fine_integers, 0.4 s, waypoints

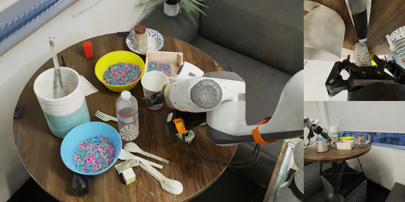R 527 17 73, 54 -41 -74, 60 80 -1, 89. Camera 222 640 888, 30 -56 -77, -88 -48 0
52708,1657,7326,7585,22989,-3075,8860

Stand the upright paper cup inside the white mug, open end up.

54450,753,6183,7694,22844,-3088,8860
